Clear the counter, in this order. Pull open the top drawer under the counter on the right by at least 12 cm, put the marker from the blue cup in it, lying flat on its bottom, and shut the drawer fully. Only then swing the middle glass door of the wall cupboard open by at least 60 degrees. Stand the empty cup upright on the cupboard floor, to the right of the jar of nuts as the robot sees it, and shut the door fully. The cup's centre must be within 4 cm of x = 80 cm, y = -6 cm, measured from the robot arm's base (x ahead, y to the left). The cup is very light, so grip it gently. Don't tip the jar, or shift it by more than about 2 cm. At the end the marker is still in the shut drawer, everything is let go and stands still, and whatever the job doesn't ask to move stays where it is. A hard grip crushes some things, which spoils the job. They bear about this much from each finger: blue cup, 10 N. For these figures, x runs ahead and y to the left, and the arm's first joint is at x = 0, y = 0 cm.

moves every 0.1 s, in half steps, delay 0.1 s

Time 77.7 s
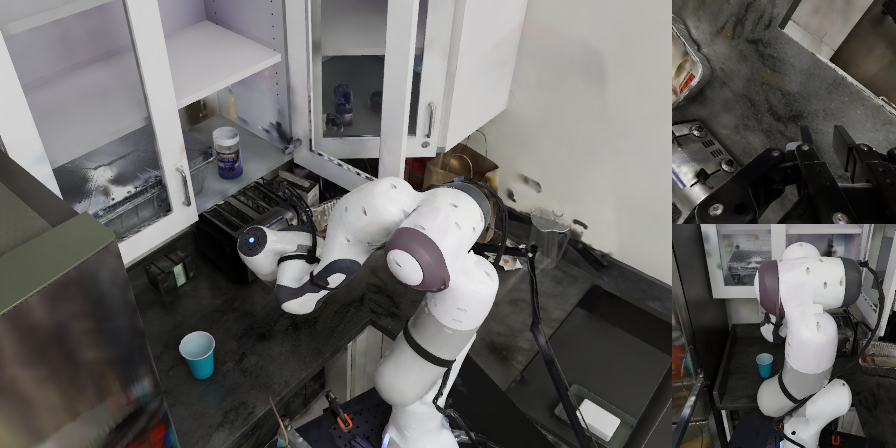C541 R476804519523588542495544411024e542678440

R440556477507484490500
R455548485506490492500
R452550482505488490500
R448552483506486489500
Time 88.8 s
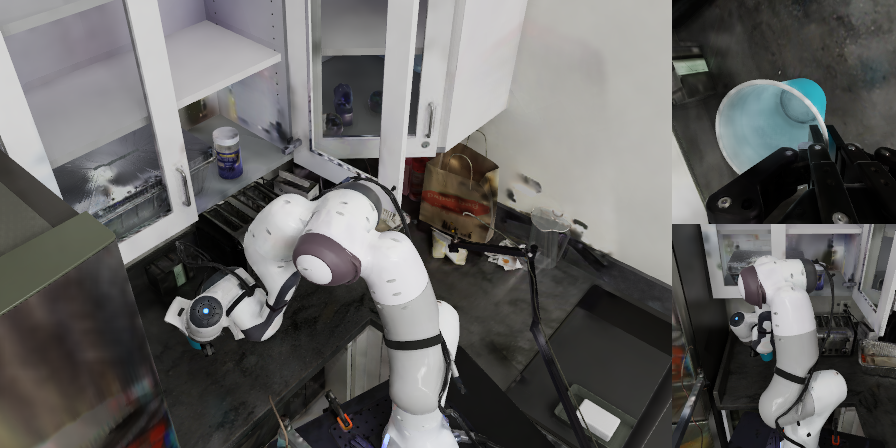C541 R414828507479584550536554424009e504691456

R550424538
R567404542499494501500
R578392542497494503500
R585390538497494503500
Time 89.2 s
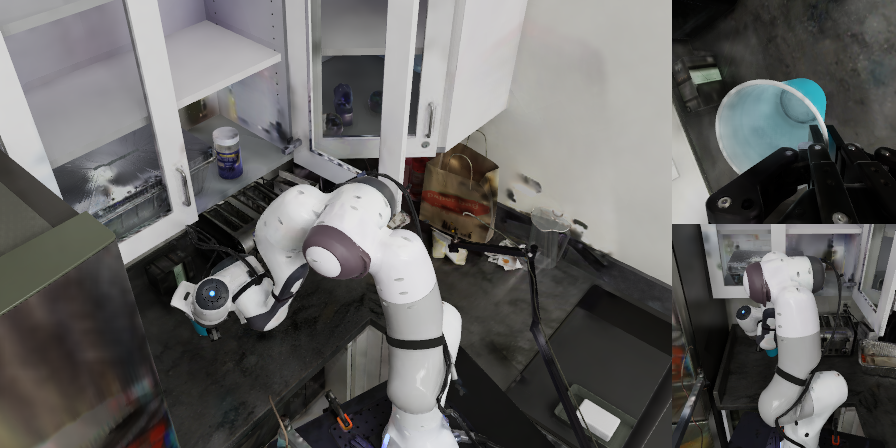C541 R420817516478584550537554424009e513687456

R588390535497494503500
R587392534497494503500
R585394532498494504500
R583394532498494504500
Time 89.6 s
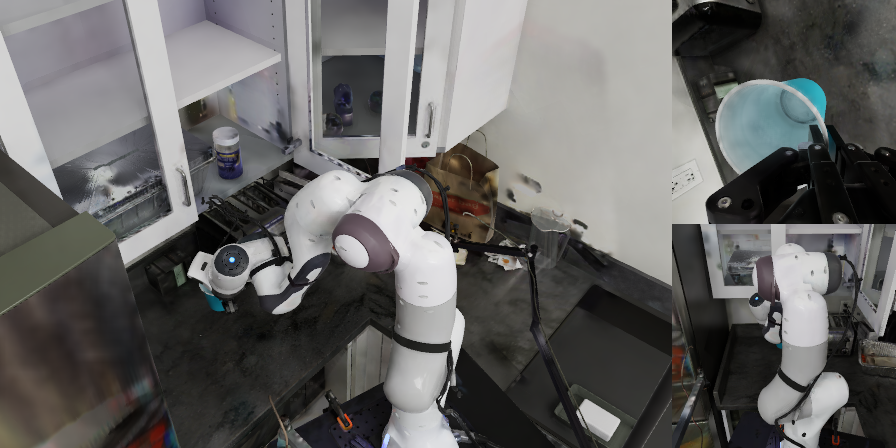C541 R431802524478584549538554425009e527681452

R581396531498494504500
R578394531498496504500
R577392532
R575390533
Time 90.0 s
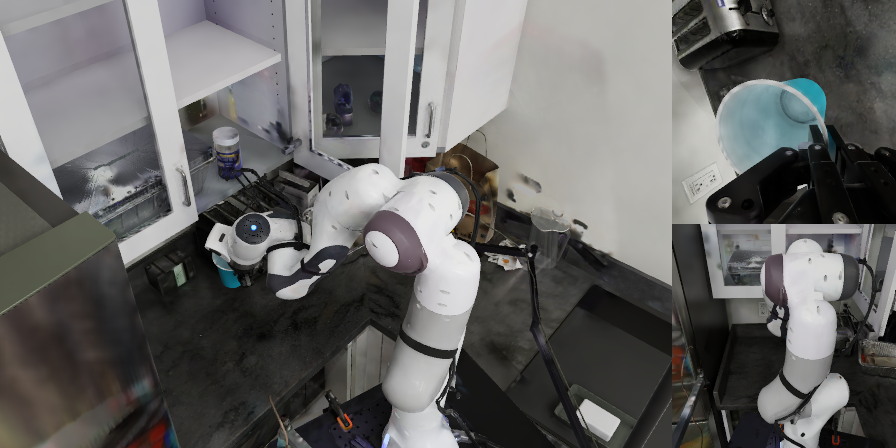C541 R440789531476584549539554425009e539679448

R573388533
R567386533500502503500
R561384533
R554382534500504503500
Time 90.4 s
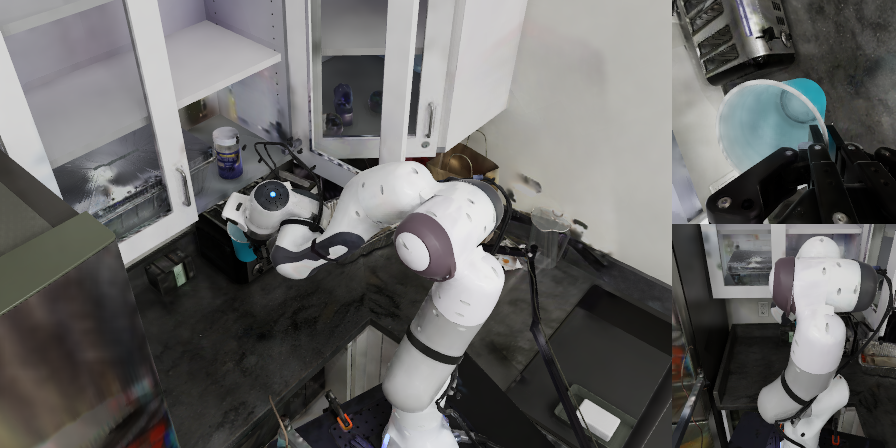C541 R451771540477584550537555425009e552678443

R547378538503506503500
R544376541503506503500
R541374544501506504500
R541374547501508504500
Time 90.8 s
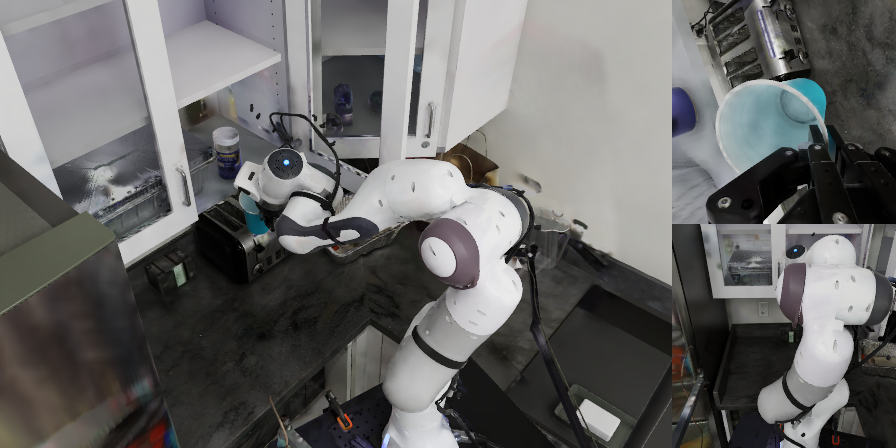C541 R457755547478582552534557425009e560679440

R538376549500508503500
R524386557501506504500
R509396565503504503500
R486420573503500503500
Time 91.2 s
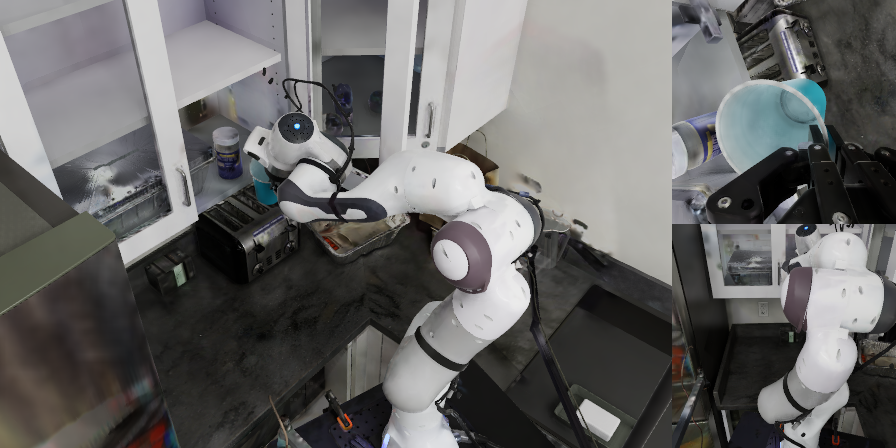C541 R463737555478581555531559425009e563679439

R468442583503498503500
R466470565
R464484570503500500500
R462490577
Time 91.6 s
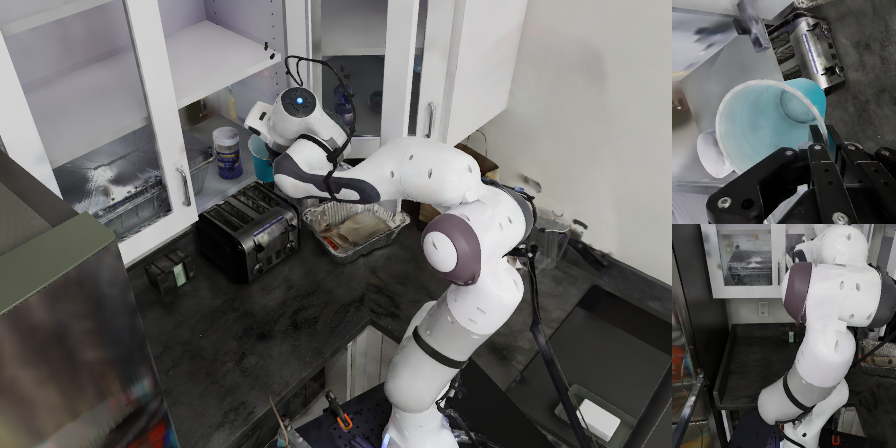C541 R460730564477580555531560426009e557679443

R468492585
R472496593504502502500
R475500595506504503500
R476502594506504503500
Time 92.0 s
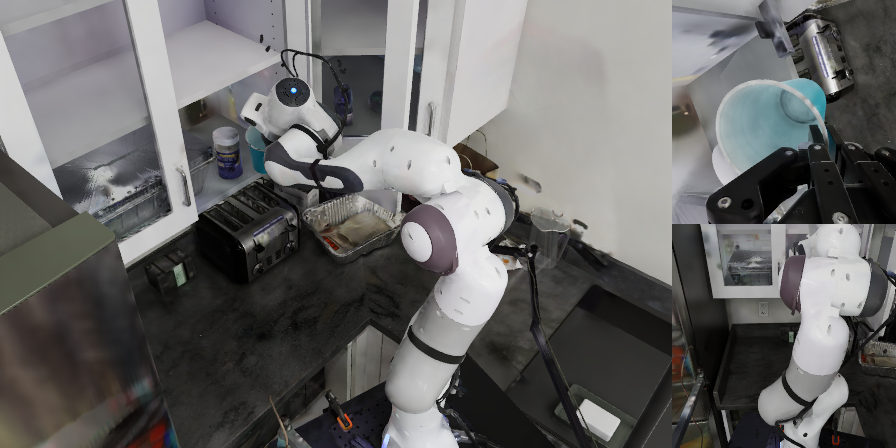C541 R459731574478580556530560426009e550678448

R477502593506504503500
R479502591507504502500
R478502587506502500500
R478504581
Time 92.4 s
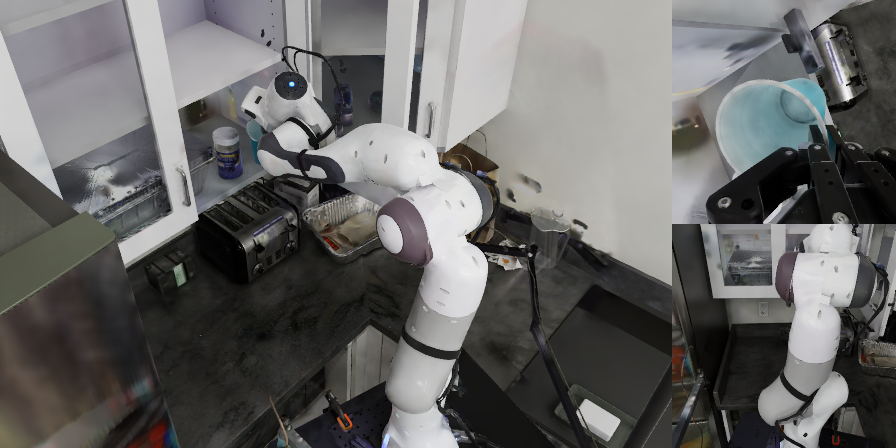C541 R457733585478580556528560425009e541679453

R478500564
R480500557
R482500550506498500500
R485498545
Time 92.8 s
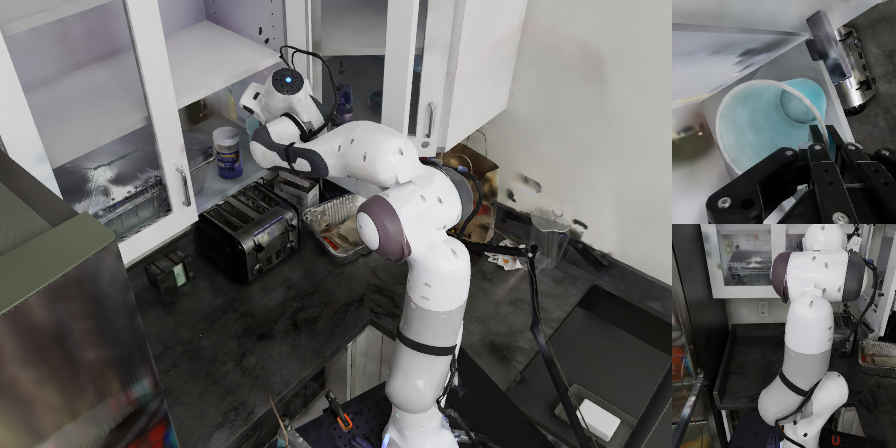C541 R455736592478580556529560425009e534680457

R489496541
R492496538504498502500
R493496537
R493496537
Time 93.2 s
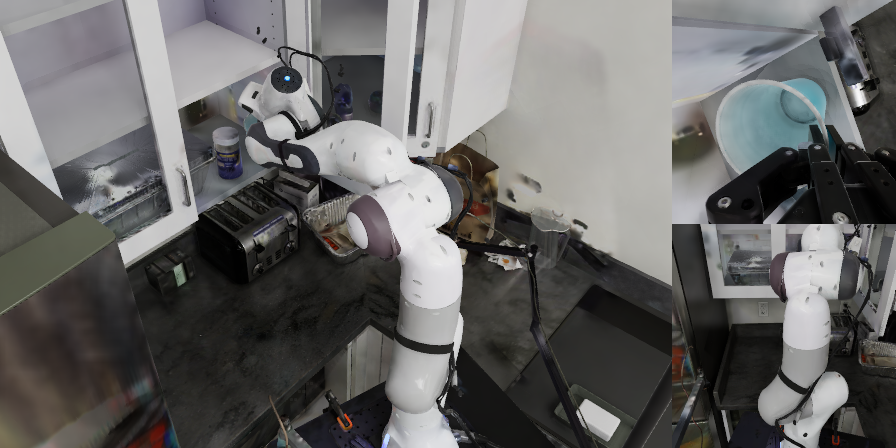C541 R454737595477581555530559425009e530682459

R493496537
R492496535506498500500
R492494529
R494490525
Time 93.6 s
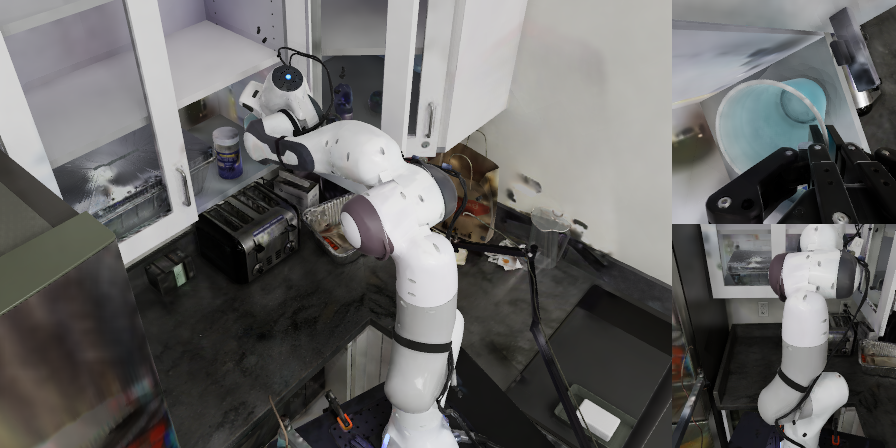C541 R454738598477581554531559425009e528682460

R494488520
R497488517
R497488514
R497488514
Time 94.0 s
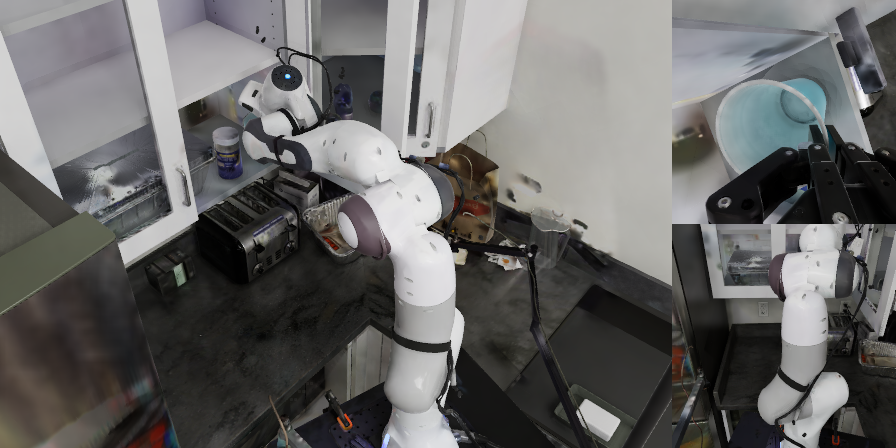C541 R453738598477580555531559426009e527683461

R498490513
R498494510
R500498506
hold
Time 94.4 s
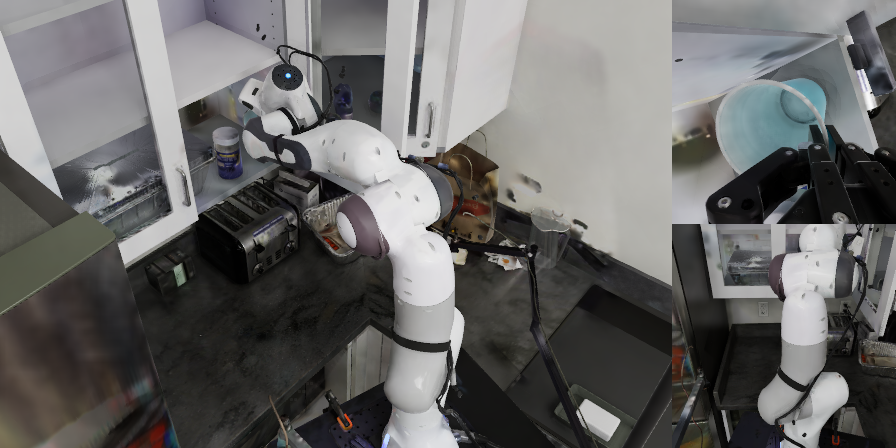C541 R453737600477579556531561427009e527683461

hold
hold
R497500497
R497500497
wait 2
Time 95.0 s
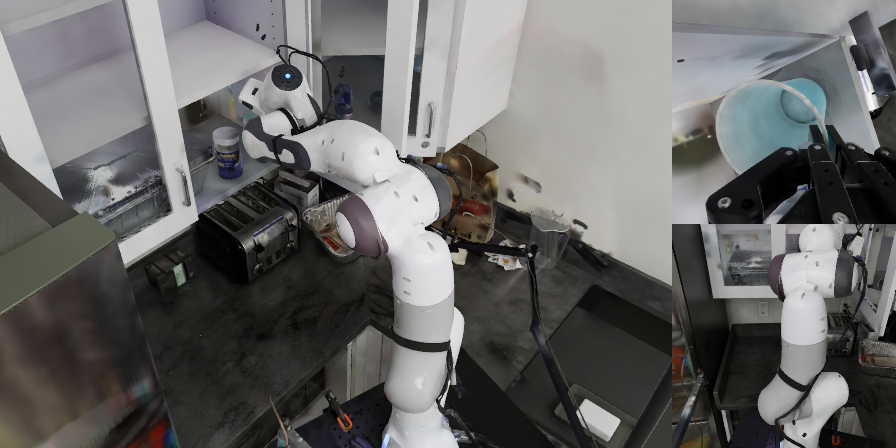C541 R453737600477579556531561427009e527683461

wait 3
R501508499
R503518497
R503526497
R503532497
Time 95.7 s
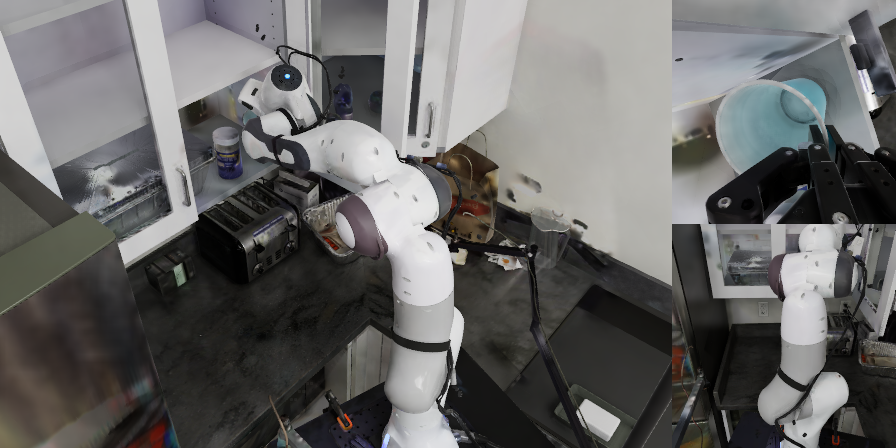C541 R453738600477579556531561427009e526683461

R502526496
R503518494
R503510494
R503506494
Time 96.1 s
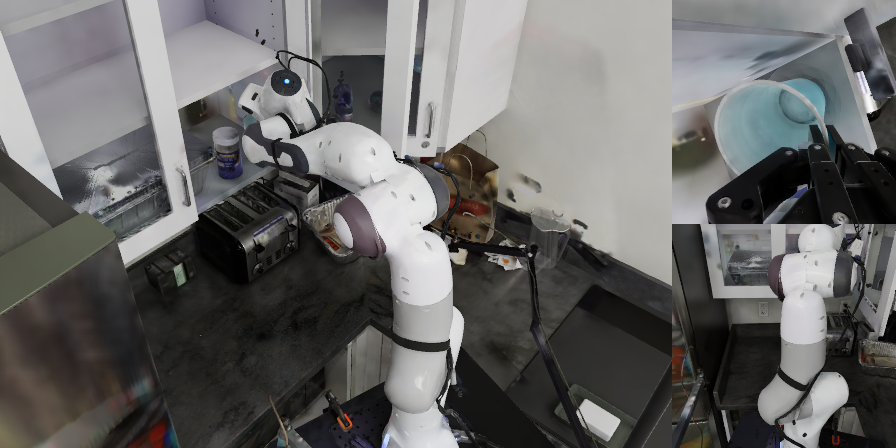C541 R453740600477579556531561427009e526683461

R503506494499500501516
R503506494499500501516
R503506494499500501513
R503504494
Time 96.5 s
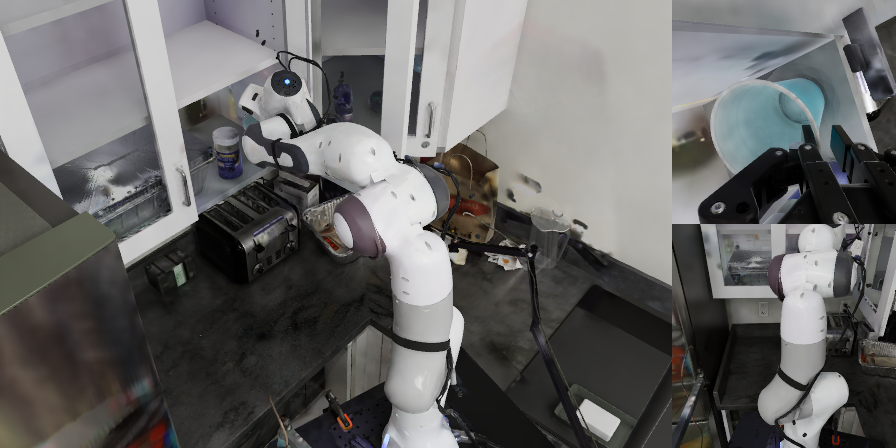C541 R453741600477579556531561427025e526683461

R503500494
R502498496
R502496496
R502496496
R502498496
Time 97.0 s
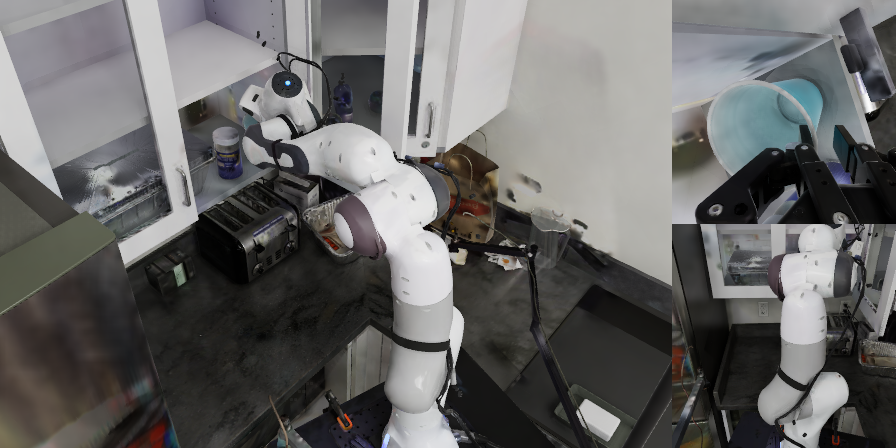C541 R453741600477579556531561427025e526683461

hold
hold
R499500499500500500515
R499500499500500500515
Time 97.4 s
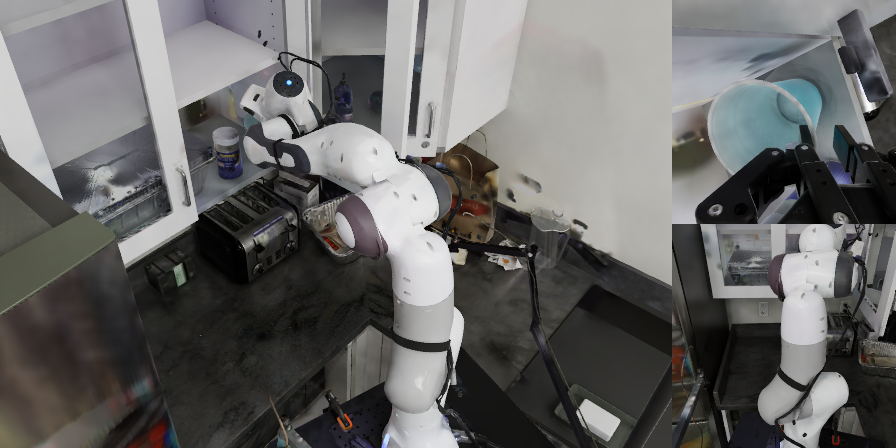C541 R454741600477579556530561427033e527683461

R499500499501500499527
R499500499501500499518
R499500499501500499515
R500500500501500499509
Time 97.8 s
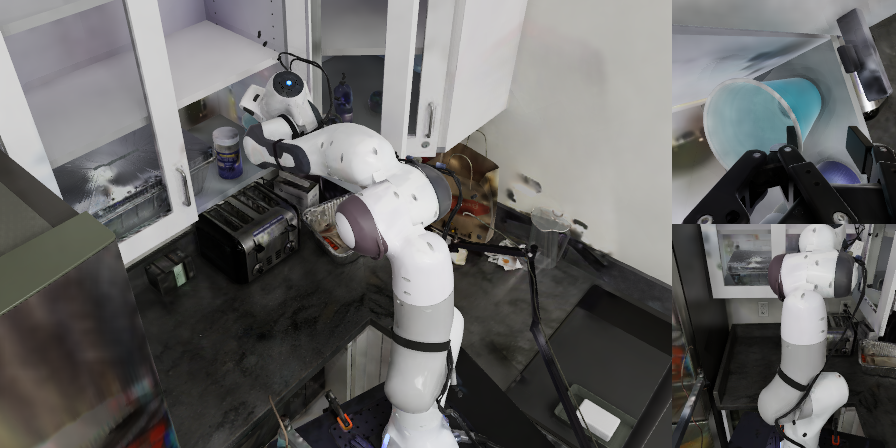C541 R453741600476579556530561427055e527683461

R504480493
R509462483503500500500
R517442468504500502500
R524434455504502502500
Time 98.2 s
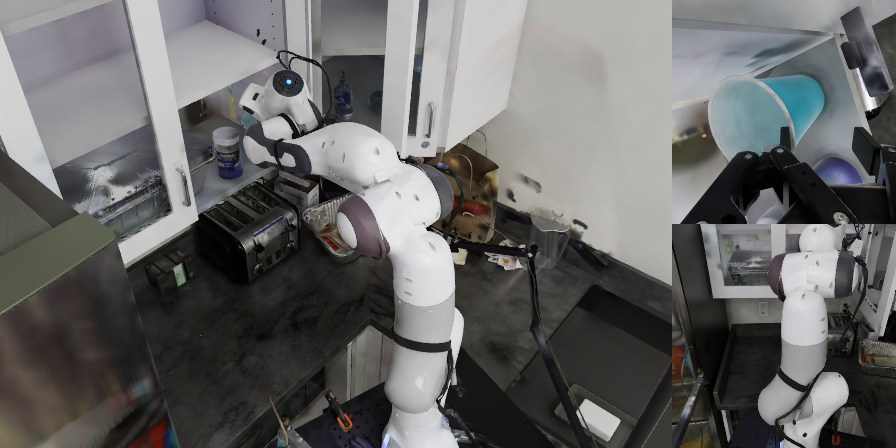C541 R453737599476578557531562428056e530682459

R536446433
R545462416500504500500
R546478415
R552486410499502501500
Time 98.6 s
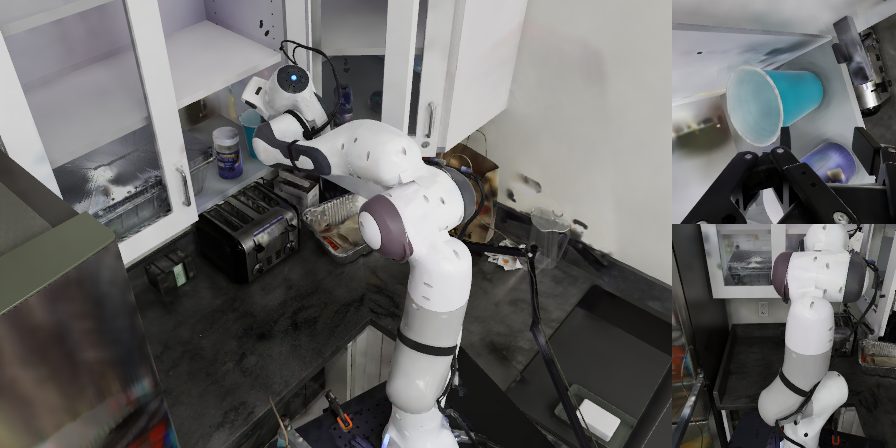C541 R457729590475576560531565430056e540680454

R557488408
R558490410499502501500
R569488413499502501491
R579486420501500501490
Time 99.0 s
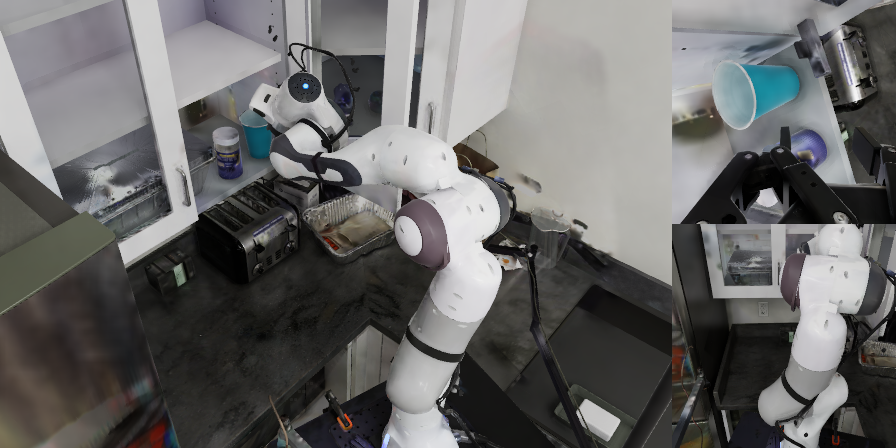C541 R464726576473575560531566432049e556679446

R587486423501500501493
R572492446
R575492448500500500489
R581494451500498497489
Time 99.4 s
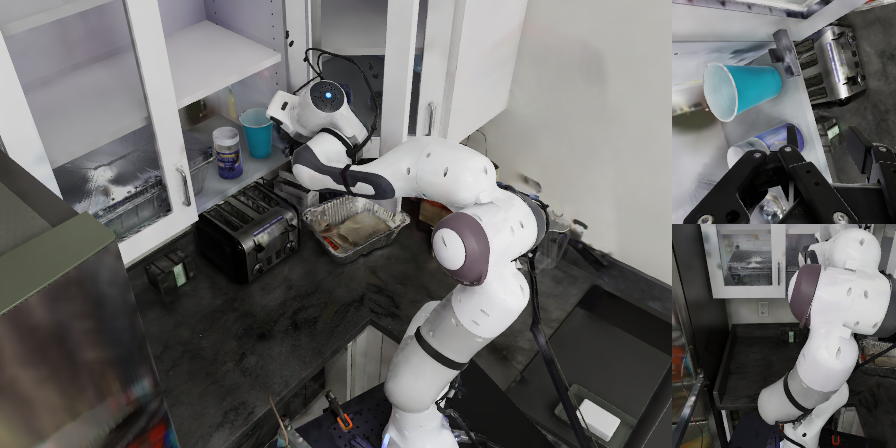C541 R471724568469574560532567433043e568681439

R589492449502496496491
R578492460
R581490457502496496488
R586490454502496496489
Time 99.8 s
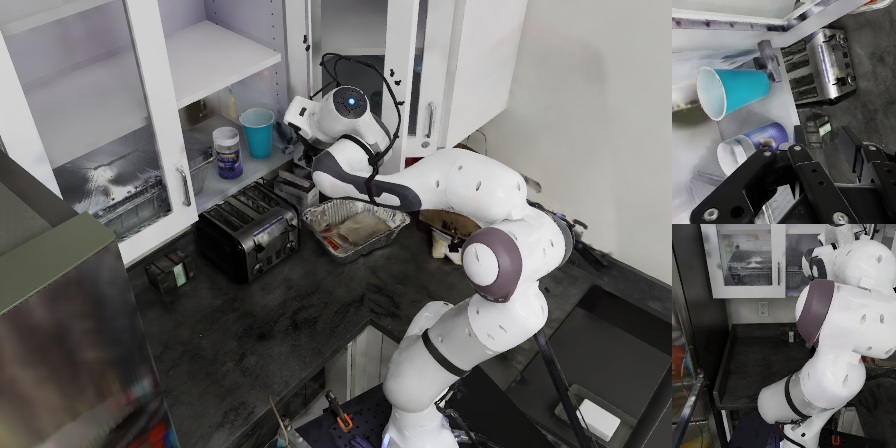C541 R481723560467573559534568435027e580686432

R593488450502494496492
R582490461
R585488461503496497489
R589488460503494497489
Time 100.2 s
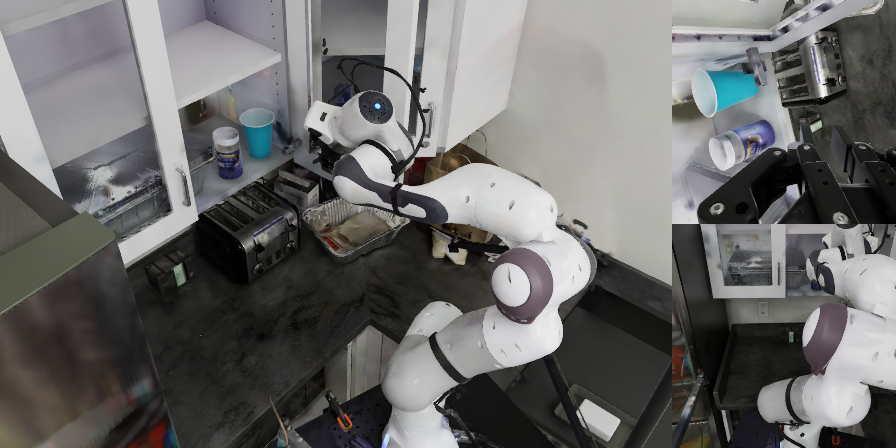C541 R490721554464573559536569437020e589691426

R596490456503494497492
R583492466
R589492469501494499493
R596492473501492499493
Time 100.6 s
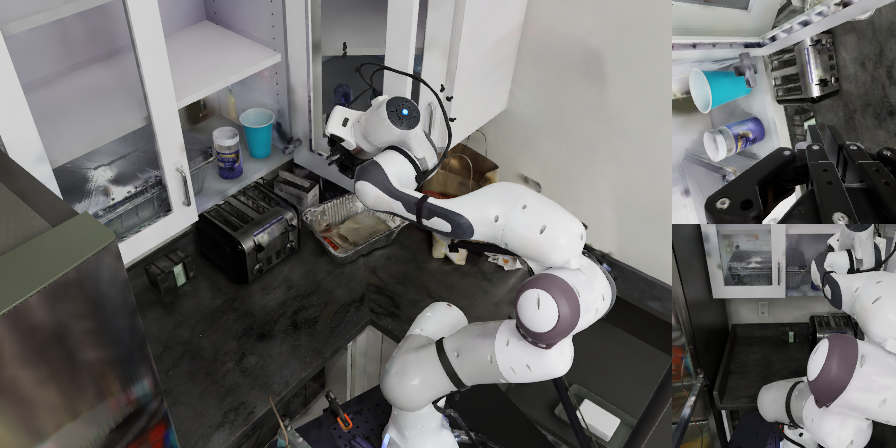C541 R501719547461571558539570440007e599701419

R605490475500490497494
R590492481500492497500
R592492484500490500500
R595492487500488500500
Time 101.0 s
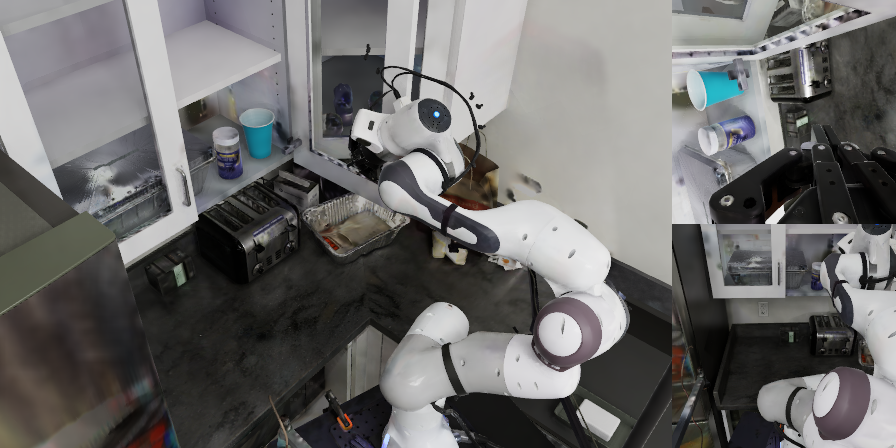C541 R512718543457571556543571444004e606710414

R606492490500486500490
R591492494499490501496
R595490499499488501500
R599488503497486500500
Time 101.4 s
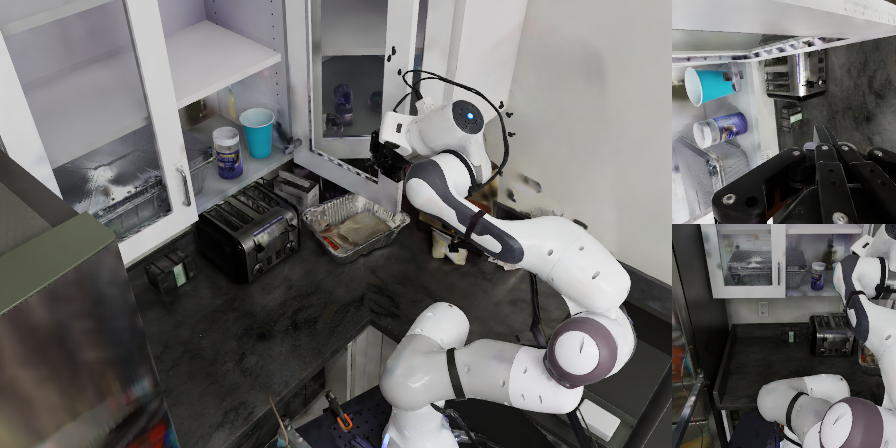C541 R522717541453570555546572448000e611718412

R609486507497484500500
R590486508496488501500
R590484514496484504500
R590484520496480504500
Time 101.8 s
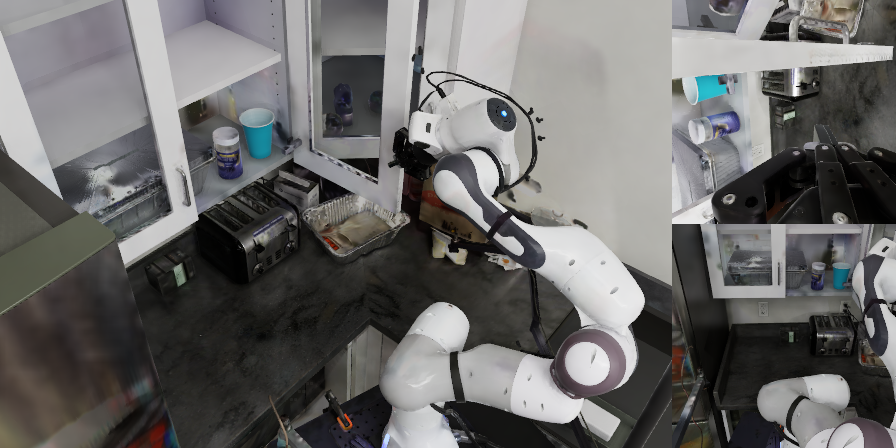C541 R535717541450569552550572453000e615725411

R598482526496476504500
R576482522496480504500
R564482542494476505500
R556484560496470504500
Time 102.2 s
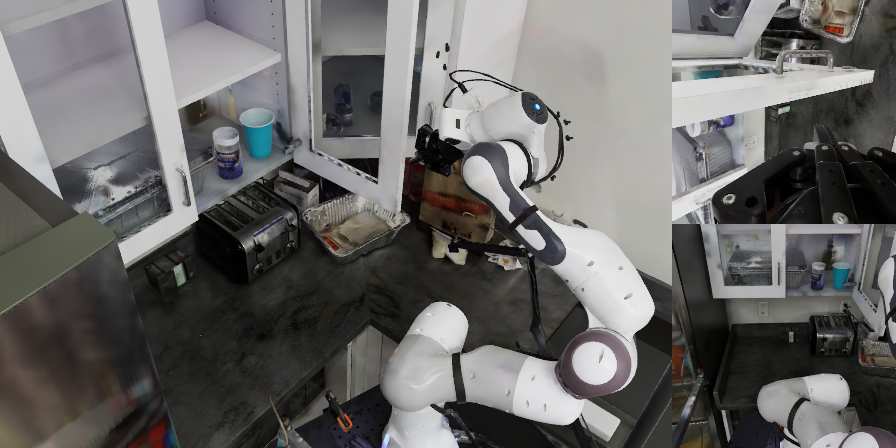C541 R546716544444568547555573459000e618729416

R553486571496468504500
R544486588494466505500
R534486597494464505500
R526484591494468503500
